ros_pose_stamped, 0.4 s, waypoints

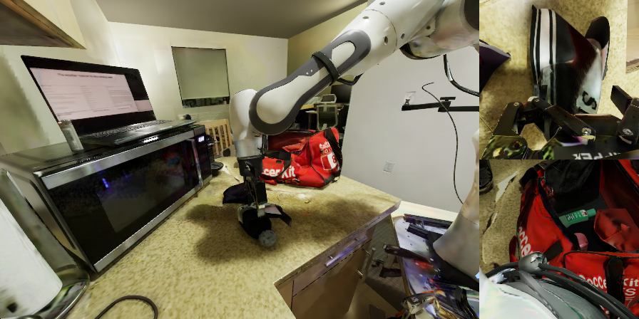R 541 269 79, -20 19 -96, -70 66 28, 88. Camera 347 613 408, 54 -76 -37, -83 -55 -7
pose: {position: {x: 0.5414, y: 0.2685, z: 0.0786}, orientation: {x: 0.395, y: -0.908, z: -0.128, w: 0.056}}
gripper: {position: 0.0881}

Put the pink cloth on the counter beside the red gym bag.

pose: {position: {x: 0.5743, y: 0.2194, z: 0.2213}, orientation: {x: 0.409, y: -0.902, z: -0.125, w: 0.054}}
gripper: {position: 0.0880}
